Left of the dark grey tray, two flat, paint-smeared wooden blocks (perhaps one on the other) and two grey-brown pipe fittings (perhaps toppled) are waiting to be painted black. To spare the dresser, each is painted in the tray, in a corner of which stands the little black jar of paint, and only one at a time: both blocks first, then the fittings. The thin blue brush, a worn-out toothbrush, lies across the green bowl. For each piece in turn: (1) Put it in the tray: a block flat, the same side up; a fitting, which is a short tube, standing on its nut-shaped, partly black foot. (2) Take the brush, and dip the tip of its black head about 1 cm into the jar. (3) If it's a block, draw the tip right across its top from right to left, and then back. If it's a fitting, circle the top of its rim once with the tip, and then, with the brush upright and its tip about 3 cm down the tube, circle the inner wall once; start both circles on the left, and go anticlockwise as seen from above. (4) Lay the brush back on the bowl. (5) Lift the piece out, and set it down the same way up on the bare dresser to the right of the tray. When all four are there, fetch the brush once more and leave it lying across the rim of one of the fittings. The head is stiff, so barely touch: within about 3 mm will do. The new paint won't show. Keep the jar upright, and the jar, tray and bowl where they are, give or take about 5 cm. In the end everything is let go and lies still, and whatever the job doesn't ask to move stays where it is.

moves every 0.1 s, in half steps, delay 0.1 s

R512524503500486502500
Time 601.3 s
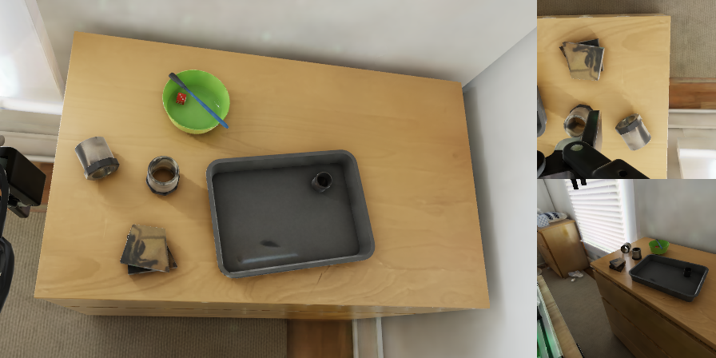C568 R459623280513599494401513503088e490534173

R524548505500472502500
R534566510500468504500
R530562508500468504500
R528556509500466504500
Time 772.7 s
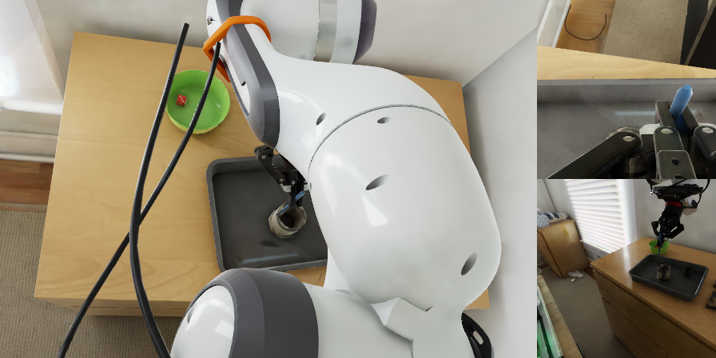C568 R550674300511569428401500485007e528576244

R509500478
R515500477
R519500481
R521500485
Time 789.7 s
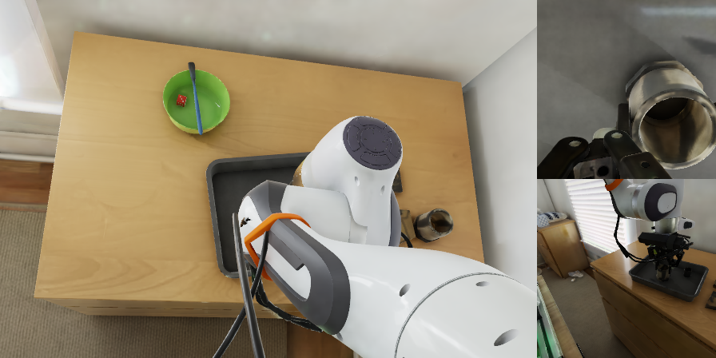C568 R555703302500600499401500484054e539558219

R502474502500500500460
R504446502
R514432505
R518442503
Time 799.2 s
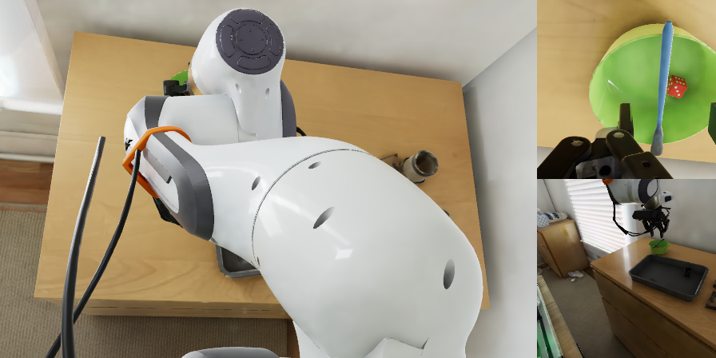C568 R514688347495596529401500485052e524561234

hold
hold
hold
R500522496500498500467
R498538494500498500467
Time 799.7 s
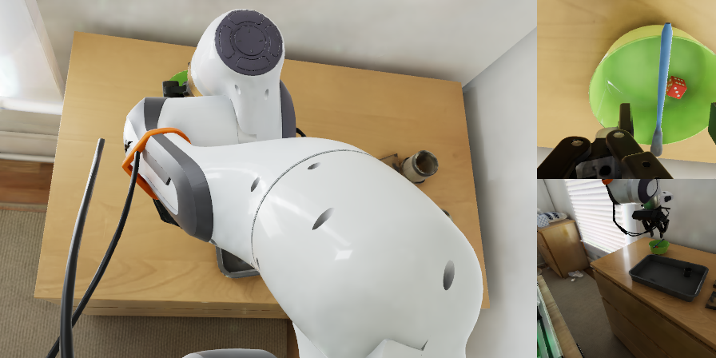C568 R514688347496596529401500485051e524561234

R498536498502500500469
R498528502502500500479
R500522500500500500489
R498528500
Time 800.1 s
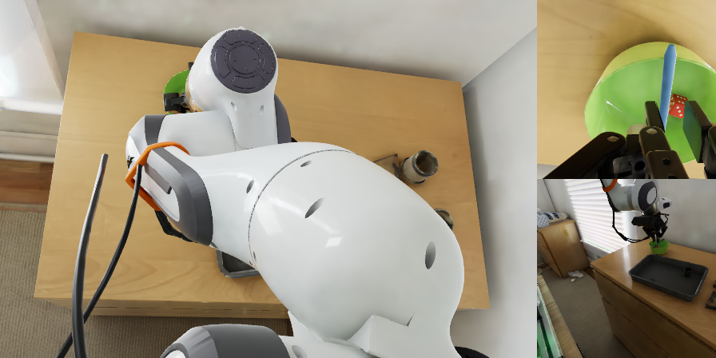C568 R514695346496596529401500484020e524563236

R500522504
R500514506
R500512504
R502516504
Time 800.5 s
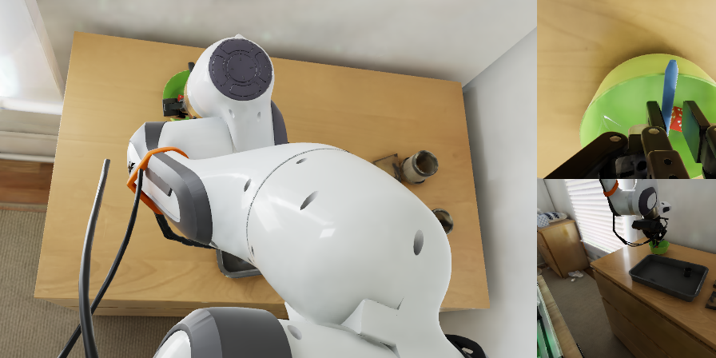C568 R514698345495596529401500484019e524565238

R502518504
R500516506
R498510504500500500481
R500504504500500500481
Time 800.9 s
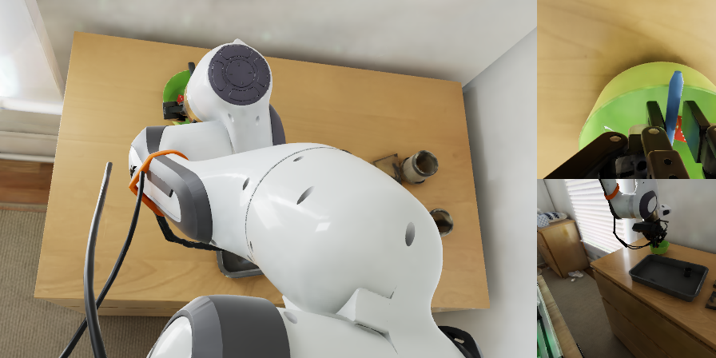C568 R514701346495596529401500484018e524567240

R502500504500500500483
R502500502500500500493
R500502502500498500493
R500502500500498500493
hold
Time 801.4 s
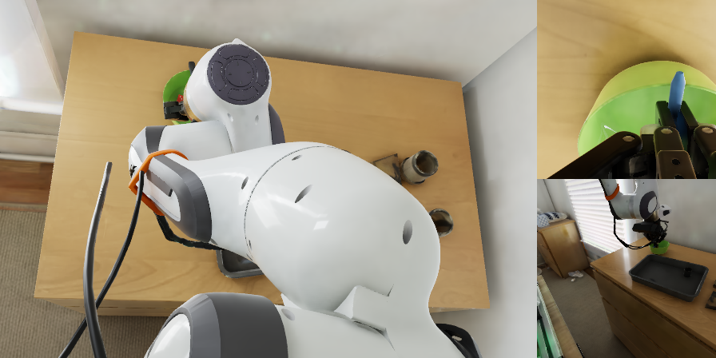C568 R514702346495596529401500484007e524567240

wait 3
R504476500
R510454499
R524448493498502500493
R531460486
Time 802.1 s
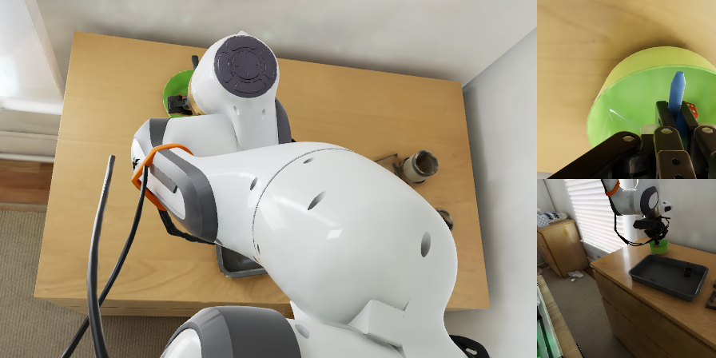C568 R515698347495595530401500484007e525566238

R543482484
R553490483500502500493
R561496481
R559498483500504500493
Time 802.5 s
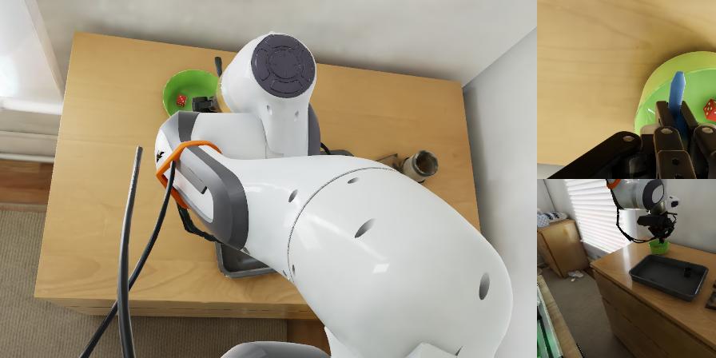C568 R524692344496596529401500485007e528563233

R563500483
R563500483
R563500485500502502493
R563500485
